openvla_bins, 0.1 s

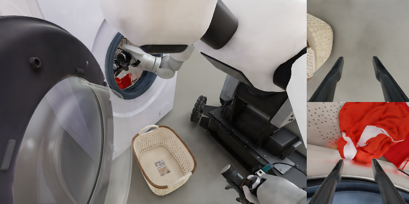R -194 -127 712, -54 51 67, 46 -50 74, 41. L 267 304 490, -10 56 82, 69 63 -36, 41. Camera 738, 0 -78 -62

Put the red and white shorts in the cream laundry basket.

127 130 127 118 131 129 254 128 128 128 128 128 128 254
